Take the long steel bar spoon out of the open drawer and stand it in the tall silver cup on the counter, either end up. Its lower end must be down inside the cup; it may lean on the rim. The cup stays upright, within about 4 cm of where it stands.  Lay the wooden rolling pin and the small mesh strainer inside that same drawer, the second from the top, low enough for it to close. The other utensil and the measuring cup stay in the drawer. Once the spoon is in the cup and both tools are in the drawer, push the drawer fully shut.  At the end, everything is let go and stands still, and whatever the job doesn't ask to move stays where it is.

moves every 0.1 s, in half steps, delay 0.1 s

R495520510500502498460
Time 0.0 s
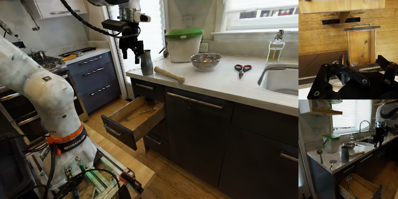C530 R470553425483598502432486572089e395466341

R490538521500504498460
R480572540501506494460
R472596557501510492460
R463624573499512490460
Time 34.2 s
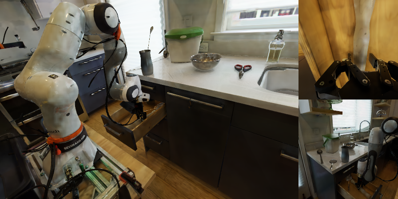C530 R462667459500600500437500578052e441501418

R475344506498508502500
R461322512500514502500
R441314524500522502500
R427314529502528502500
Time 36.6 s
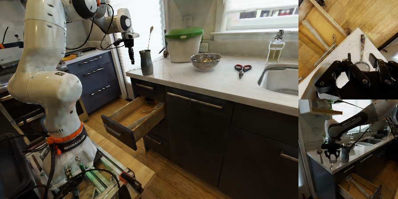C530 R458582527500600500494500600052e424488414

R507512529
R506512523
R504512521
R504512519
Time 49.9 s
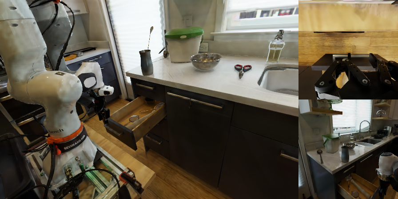C530 R413633422493599492424500566052e408467380

R500508496
R500508496
R500508496
R498508496
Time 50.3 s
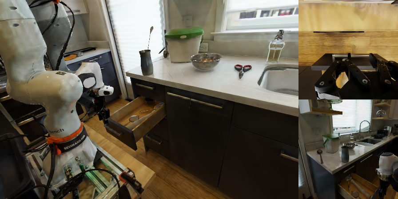C530 R413633422493599493425499566052e408467380

R498508496
R500506498
hold
R502500504
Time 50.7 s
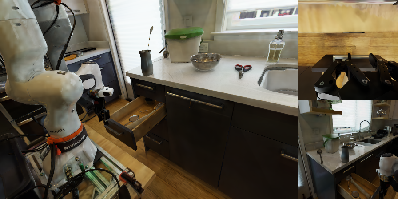C530 R413635421493599492425500566052e408467382

R499498506
R499496508
R499496508
R499496508
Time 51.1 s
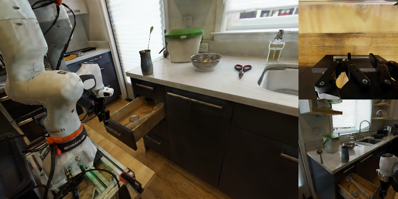C530 R413635421493599492425500566052e408467383

R501496508
R501496508
R499496506
R499496506
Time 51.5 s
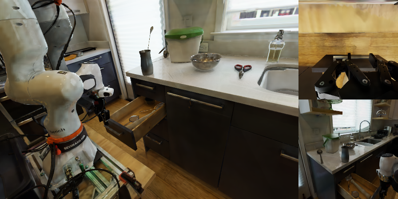C530 R413635421493599492425500566052e408467383

R499496506
R500496504
hold
hold
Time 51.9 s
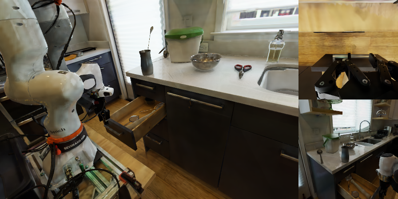C530 R413635422493599493425500566052e408467383

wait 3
R498500496
R497522494
R495546491
R493582487
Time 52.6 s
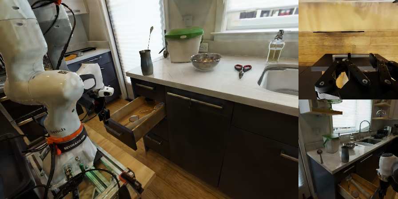C530 R413635422493599493425499566052e409468384

R495614489
R495630489
R493636491493502505500
R492620499495502506500
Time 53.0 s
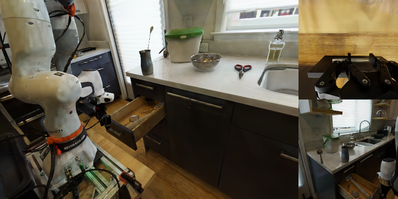C530 R414645419495600494424501565052e414475399

R493602507497502506500e605626615
R498572520502502504500e577592574
R505546529504502502500
R513528535506502501500
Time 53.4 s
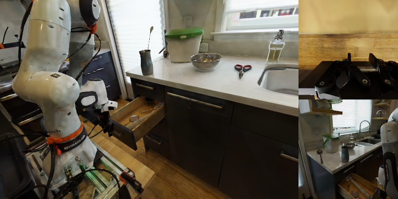C530 R414657419493599491425501566052e425488414

R518514536506500499500
R528510539507500495500
R534508540507500495500
R554508562511502491500
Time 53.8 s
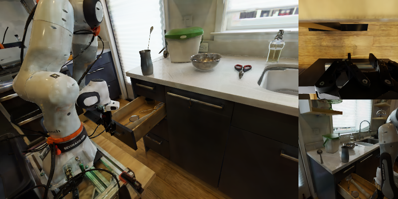C530 R416658423493600493425499566052e427491416

R570508583513502489500
R588508601516502485500
R597508612518502486500
R601508617518502486500
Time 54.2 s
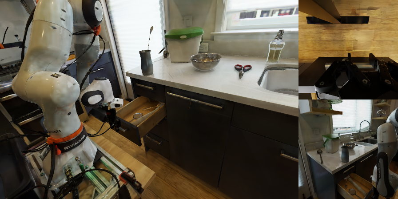C530 R424658432498600498425500566052e426491416

R599508616518502486500
R597512616518502486500
R595514616518500484500
R595516616520500484500
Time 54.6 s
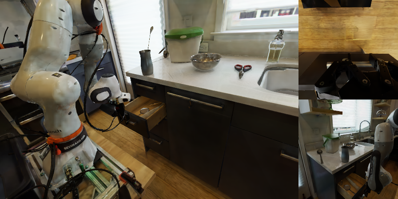C530 R438657447505600506425499566052e427492417

R595516616520500482500
R599518618524500478500
R601518619527500475500
R601518619529500473500
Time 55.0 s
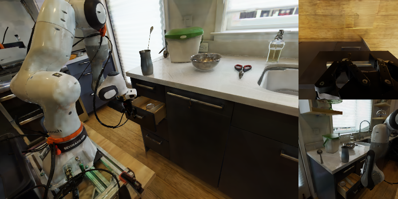C530 R450657461512598515425499566052e429496420

R599518616529500475500
R592518606526500477500
R583518597526500479500
R568516579522500482500
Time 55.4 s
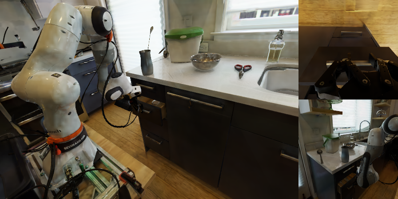C530 R462657475522594526425500566052e433503423

R556516564518502486500e514552525
R543516551513502491500e504542522
R536516544509502495500
R530514539506502497500
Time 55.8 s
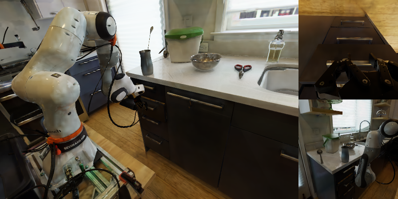C530 R469657483527591532424500565052e435507425

R528514539504502496500
R528514539
R528514539
R528514539
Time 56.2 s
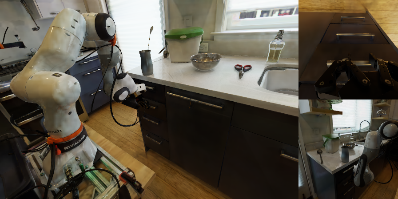C530 R472657487528590532424500565052e434509426

R528514539
R521514530
R517512528
R517508526506502499500
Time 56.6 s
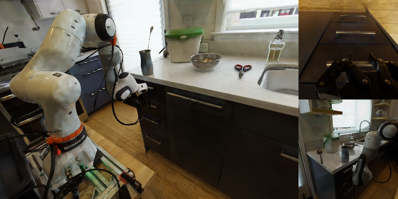C530 R474658489528591532424500565052e433509427

R517508526506502499500
R517508526506502499500
R517508526506502499500
R517508526506502499500
R517508526506502499500
R499496506504502500500
R483484486502502502500
R463470464500502504500
R444456440495502506500
R433452427495502508500
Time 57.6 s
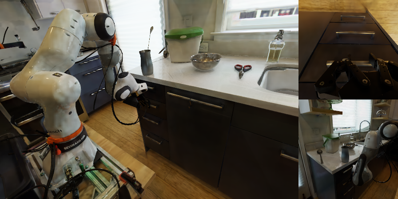C530 R473657488527591532424500565052e433508426

R429454423493502507500
R439464432493502507500
R450472441495504508500
R462484456497504506500
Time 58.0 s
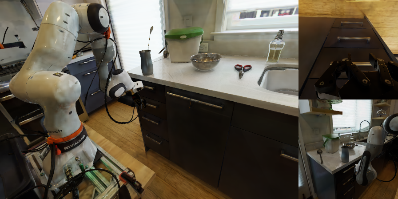C530 R466650480526592529424500565052e430500422

R473494467497504506500
R480500476498504504500
R484504482
R483506484
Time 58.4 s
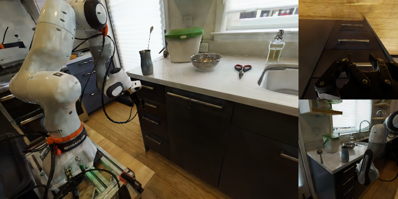C530 R464648477525592529424500565052e428497420

R483506486
R485504488
R491502493
R494500497
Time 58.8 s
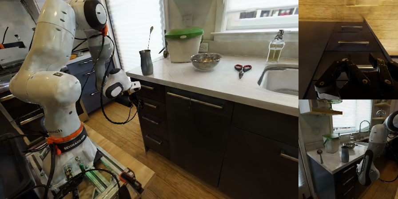C530 R462649476524593528425500566052e428497420

R500498500
hold
hold
hold
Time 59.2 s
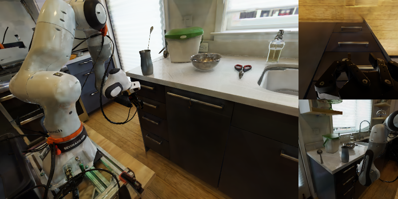C530 R462649476524593528425500566052e428497420

hold
hold
hold
hold
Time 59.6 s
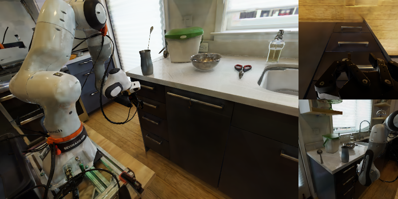C530 R462649476524593528425500566052e428496420

hold
hold
hold
hold
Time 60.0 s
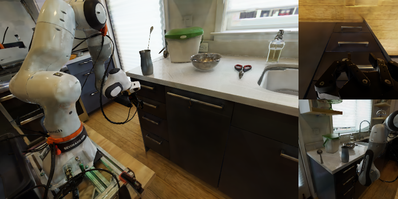C530 R462649476524593528425500566052e428496420

hold
hold
hold
hold
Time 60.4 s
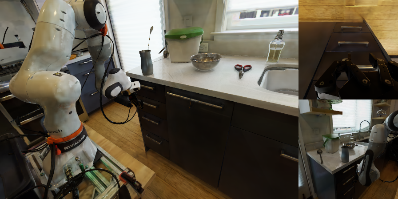C530 R462649476524593528425500566052e428496420

done
